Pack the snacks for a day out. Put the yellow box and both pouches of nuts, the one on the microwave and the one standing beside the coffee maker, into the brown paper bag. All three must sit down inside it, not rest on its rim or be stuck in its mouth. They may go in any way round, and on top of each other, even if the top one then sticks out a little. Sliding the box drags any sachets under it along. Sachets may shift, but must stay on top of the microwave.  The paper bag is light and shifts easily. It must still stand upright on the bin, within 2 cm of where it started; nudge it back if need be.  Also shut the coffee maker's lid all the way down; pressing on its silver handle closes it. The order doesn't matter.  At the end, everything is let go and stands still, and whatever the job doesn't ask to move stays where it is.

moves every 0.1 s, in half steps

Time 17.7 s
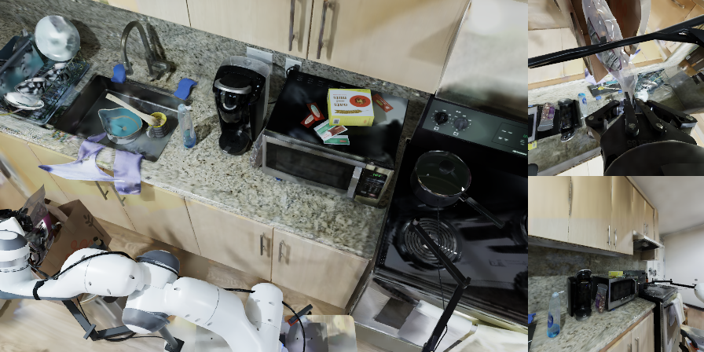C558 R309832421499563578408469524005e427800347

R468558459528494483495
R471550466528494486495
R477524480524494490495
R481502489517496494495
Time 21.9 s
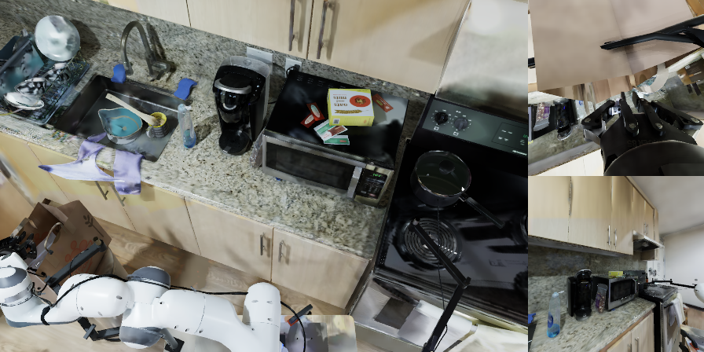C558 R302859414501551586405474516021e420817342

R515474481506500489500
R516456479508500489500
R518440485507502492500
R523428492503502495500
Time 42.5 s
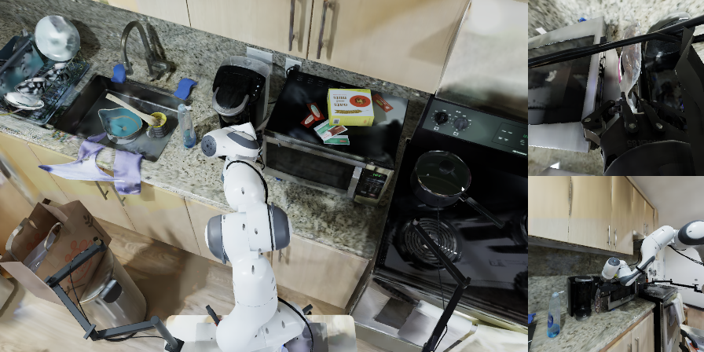C558 R494852520543563565416501555019e491766375

hold
hold
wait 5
R501500498495502504482
R501500498489502508482
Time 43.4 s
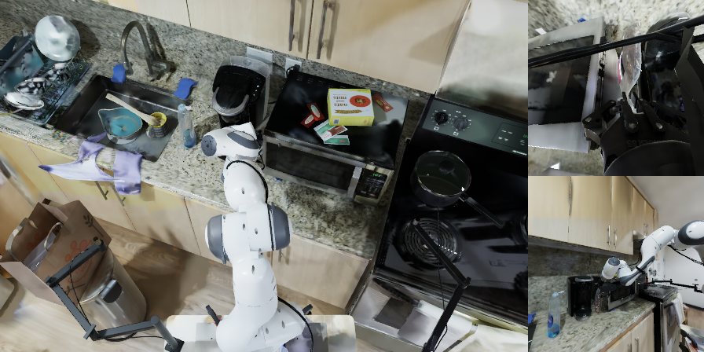C558 R494852520543563565417500555013e491766375

R501500498489500508483
R501500498491498504490
R500496496493498501490
R498488492494498499490
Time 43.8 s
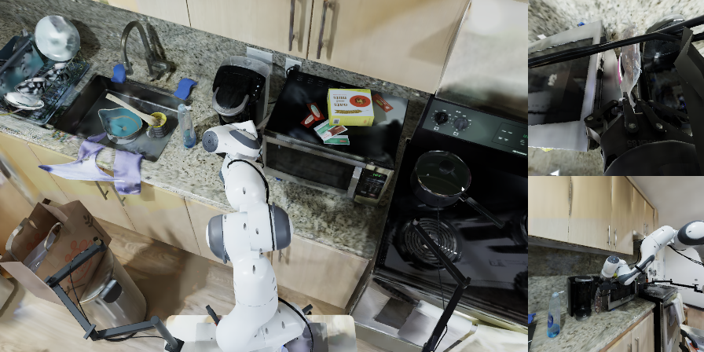C558 R494852520541566563417498556009e492766375

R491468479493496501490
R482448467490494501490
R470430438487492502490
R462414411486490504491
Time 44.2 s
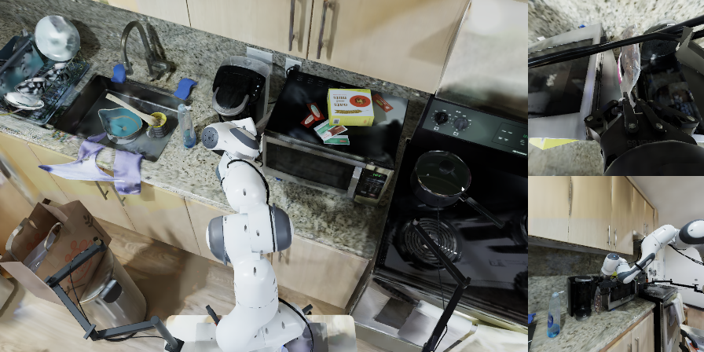C558 R491848519538569561416499554009e492764372

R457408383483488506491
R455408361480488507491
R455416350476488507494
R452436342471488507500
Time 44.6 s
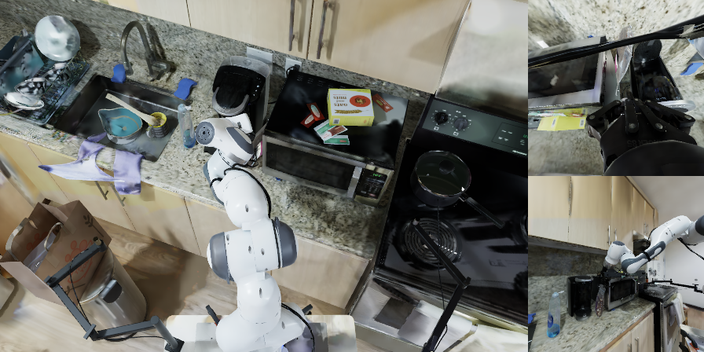C558 R484834506532574559413498550000e495758359

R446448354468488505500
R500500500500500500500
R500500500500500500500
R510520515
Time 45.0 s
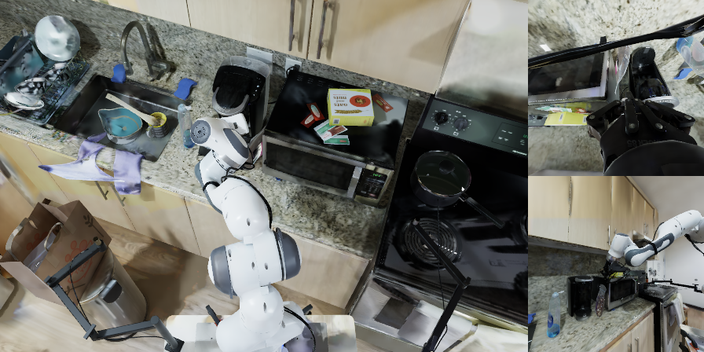C558 R482828499530577556413499549000e496756351

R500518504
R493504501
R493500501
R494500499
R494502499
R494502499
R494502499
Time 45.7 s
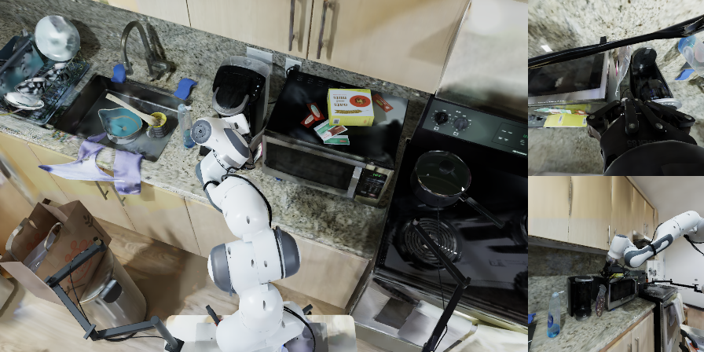C558 R482829500531577556413499549000e496756352

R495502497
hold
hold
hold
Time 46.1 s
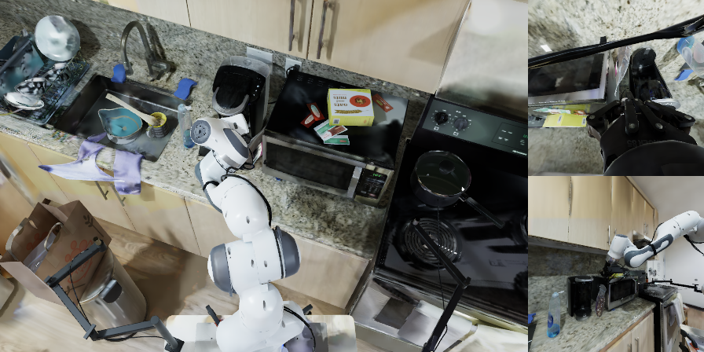C558 R481829500530577556412499548000e496756352

hold
hold
hold
R508526498507504495514
R519552499516508491514
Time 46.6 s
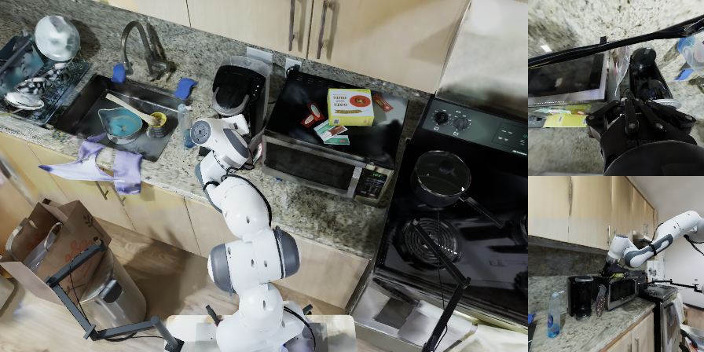C558 R482830500531576557413499549007e496757353

R526572503522512485524
R530584503523512483515
R530574512518510487515
R528560520514506492509
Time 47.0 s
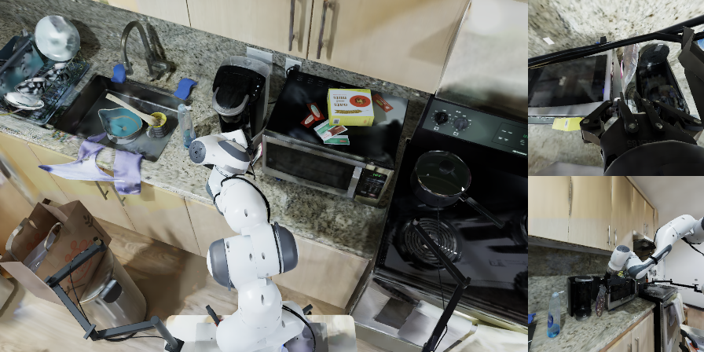C558 R485841500540568561416501554027e495757356

R528544529510502494500
R526532535506500497500
R526528540505500498500
R525524546
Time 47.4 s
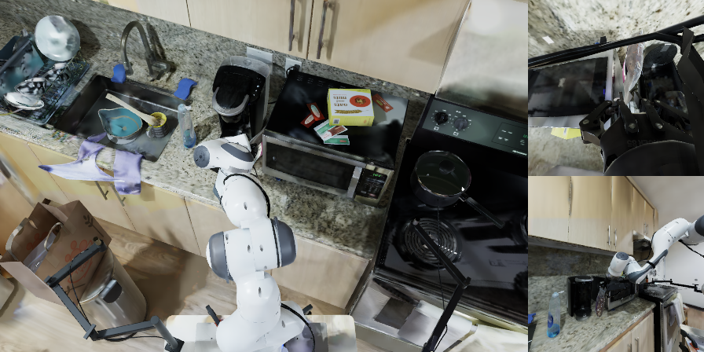C558 R489849503541567562417500555029e494759361

R526524548
R526526548
R521518541
R514508533
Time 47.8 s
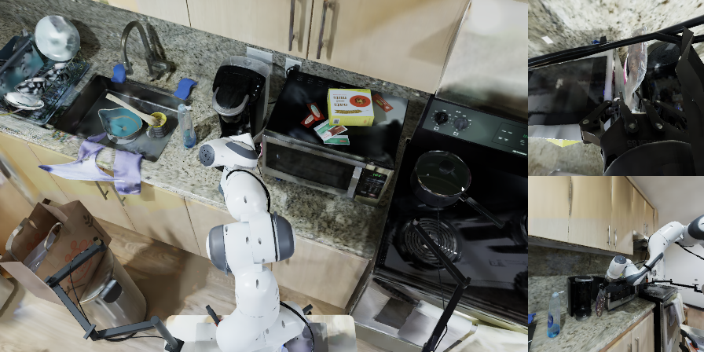C558 R492853507541567562417500556029e493761366

R509500525505498496487
R506494519505498496487
R506492515504498497473
R507494513504500497482
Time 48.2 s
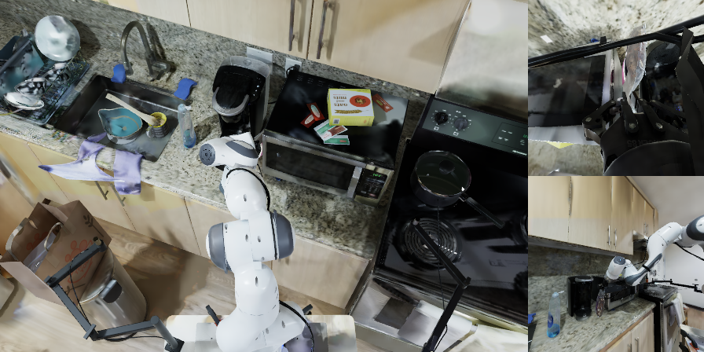C558 R492854509541566563417500555016e493762367

R508494511504500497483
R512500507502500496489
R509502505502500496490
R508502502501500498490
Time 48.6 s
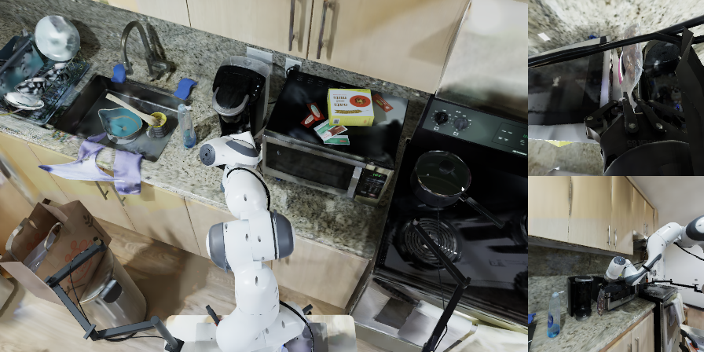C558 R492853510541565564416499555009e493762367

R506502501
R506502501
R505502498
R505502498
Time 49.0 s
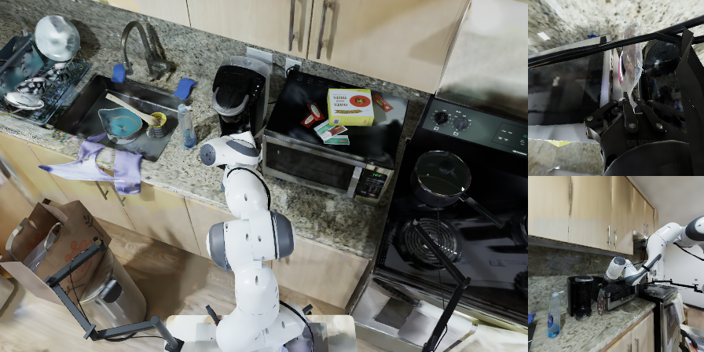C558 R493853510541564564416499555009e493762367

R504502497
R504504497
R500488496497500501491
R497474494496500500491
R489458487492498502491
R482440479489496503491
R469426456486494504491
R459416434485492506491
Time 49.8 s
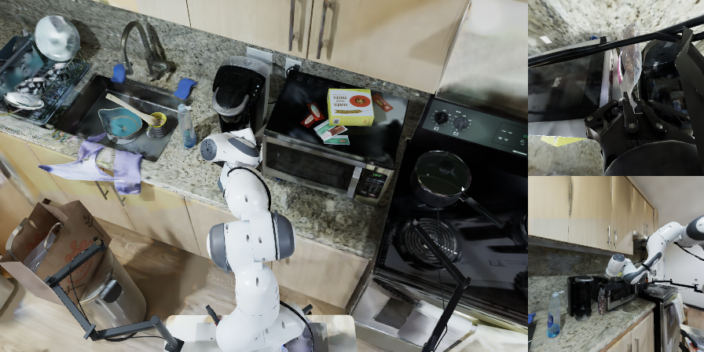C558 R492850509540568561416501554009e494761366

R451410411484490507491
R443410396484488507491
R441410383484488509491
R437412378481486510491
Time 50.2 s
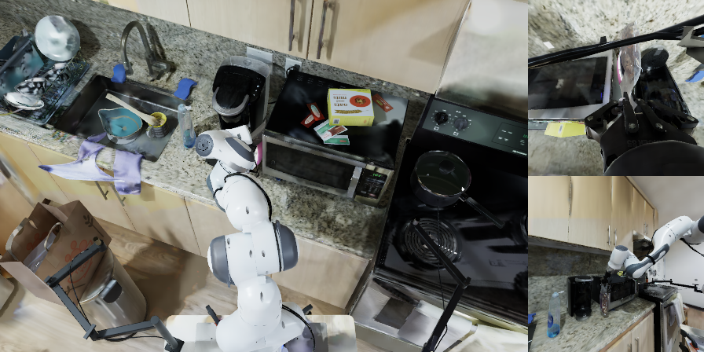C558 R486842500535574557414501551009e495758356

R436418385481488510491
R438422397481488510491
R427420409475486509491
R415416422467484509491
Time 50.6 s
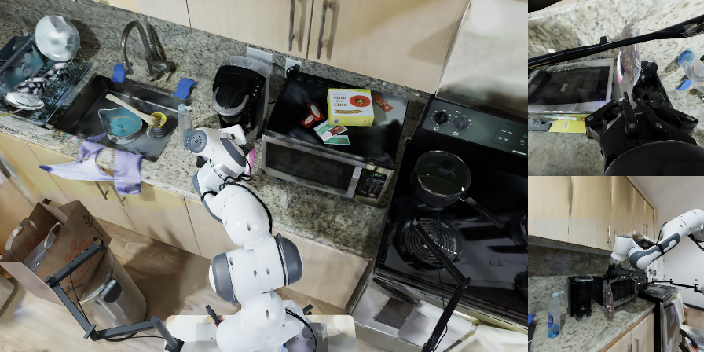C558 R479834488531581550412504548009e497755347

R396404432460478510491
R379392445457472513491
R371390457455466516491
R369392464454462521491
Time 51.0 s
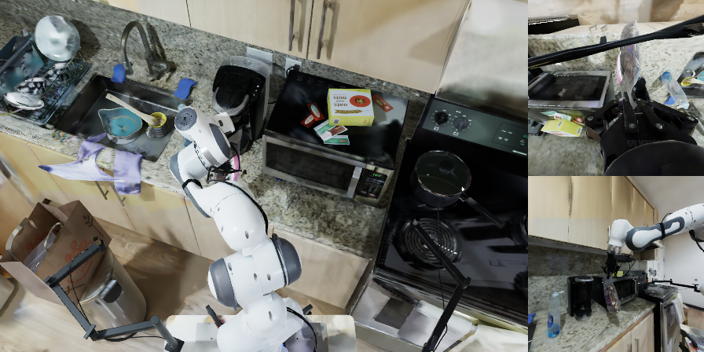C558 R466823480523591534408509538009e496755346

R373402474458460523491
R377408478460458524491
R392420481465462522491
R405430482471466520491
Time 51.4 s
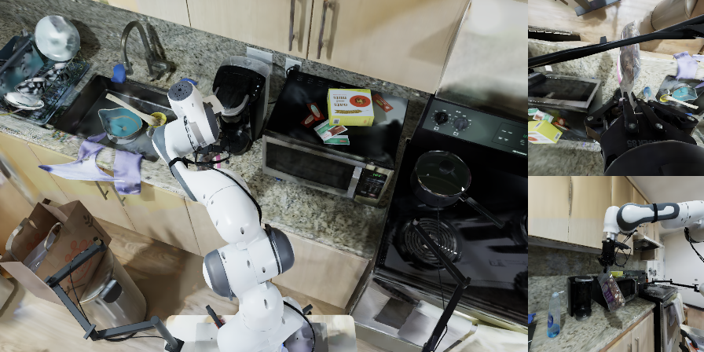C558 R455814477512597521403506524009e492757352

R427446487481474517491
R445458488489482512491
R458466489492486510491
R465468485495488509491
